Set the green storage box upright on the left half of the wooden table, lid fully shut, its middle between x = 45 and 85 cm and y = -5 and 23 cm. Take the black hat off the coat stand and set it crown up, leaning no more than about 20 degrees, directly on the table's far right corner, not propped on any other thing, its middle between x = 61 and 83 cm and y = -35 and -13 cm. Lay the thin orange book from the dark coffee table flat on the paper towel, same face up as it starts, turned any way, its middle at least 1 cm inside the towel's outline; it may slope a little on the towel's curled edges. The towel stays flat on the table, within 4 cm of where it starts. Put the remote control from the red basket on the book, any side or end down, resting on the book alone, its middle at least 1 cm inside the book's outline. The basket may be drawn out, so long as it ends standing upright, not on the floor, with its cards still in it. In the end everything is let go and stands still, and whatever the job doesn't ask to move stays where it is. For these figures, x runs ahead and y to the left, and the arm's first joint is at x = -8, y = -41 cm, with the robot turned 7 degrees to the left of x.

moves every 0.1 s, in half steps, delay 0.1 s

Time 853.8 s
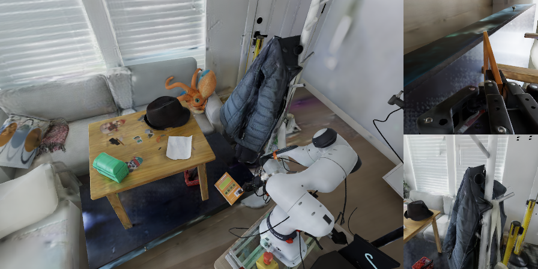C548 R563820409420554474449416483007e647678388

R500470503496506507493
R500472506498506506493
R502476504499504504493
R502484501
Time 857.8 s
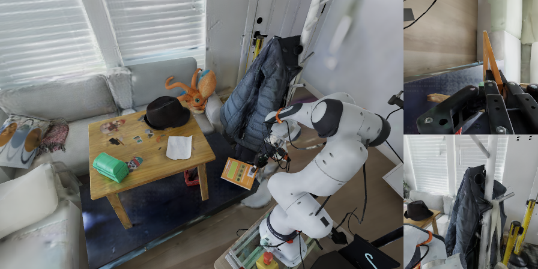C548 R570741401444557440444420477007e612611363

R491338479513470500493
R487338484514470502493
R478338489516468503493
R470340493516466506493e366492411
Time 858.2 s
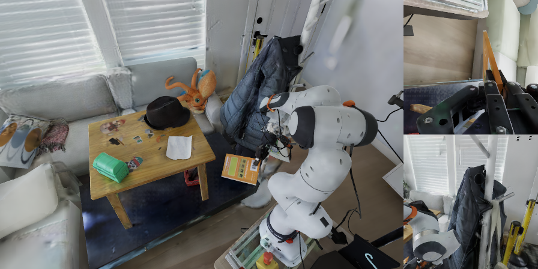C548 R569717397455558432447421468007e589603351

R451348503515466510493e406500429
R434352513513466513493
R410372529507470519493
R394388542501474524493
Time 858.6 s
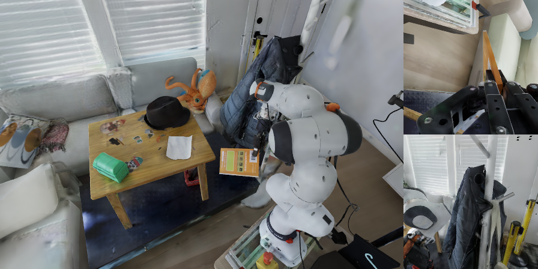C548 R562695396469561427453423456007e574602341

R392422551497484526493
R396448556491490526493
R401464558487496528493
R426472550487500525493
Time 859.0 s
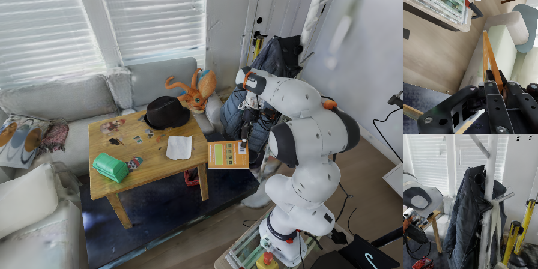C548 R547685399476561424462422450007e575602343

R424482556485504527493
R418490564487506525493
R407496568487506525493
R421494559486506522493
